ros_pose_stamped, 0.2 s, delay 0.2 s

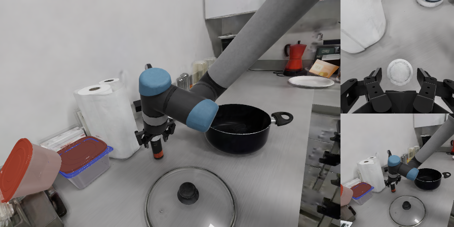R 705 208 78, 40 -21 -89, -46 -89 0, 62. Camera 318 522 430, 61 -65 -45, -77 -63 -13
pose: {position: {x: 0.7052, y: 0.2076, z: 0.0783}, orientation: {x: 0.945, y: -0.231, z: 0.224, w: 0.055}}
gripper: {position: 0.0618}

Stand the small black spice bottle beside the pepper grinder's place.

pose: {position: {x: 0.7090, y: 0.2057, z: 0.0720}, orientation: {x: 0.946, y: -0.227, z: 0.224, w: 0.054}}
gripper: {position: 0.0488}
